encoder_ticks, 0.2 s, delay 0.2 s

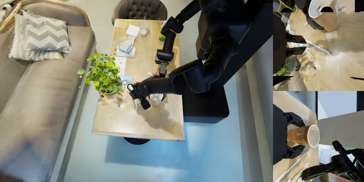R joints -38 -4 84 -79 -35 11 4, 307 344 54, 14 91 -38, 99 -16 0, 81. L joints 49 127 15 -99 -97 -11 29, 465 303 91, 18 -50 -85, 85 51 -12, 16. Camera 403 828 1114, 4 -46 -89, -100 -7 -1
1610,1999,3008,1145,1648,2173,2090,81,2604,3497,2213,927,949,1918,2372,16

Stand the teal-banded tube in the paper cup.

1610,1999,3008,1145,1648,2173,2090,78,2520,3593,2228,919,1165,1684,2332,10
